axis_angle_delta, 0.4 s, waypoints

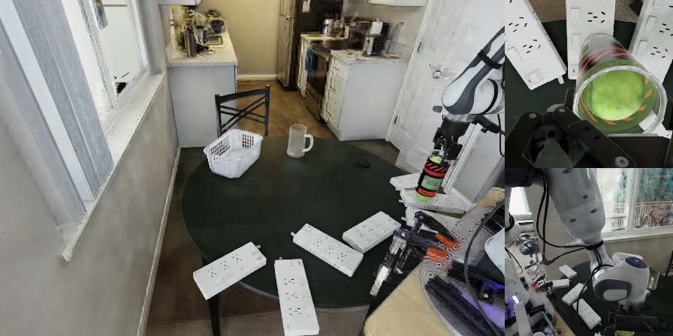R 318 -417 215, 0 0 -100, -67 74 0, 75. Camera 56 644 738, 66 -51 -55, -60 -80 1

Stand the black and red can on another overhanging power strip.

position: 0.6 -0.8 3.6; rotation: -0.02 0.03 1.00 2.8; gripper: 3.6
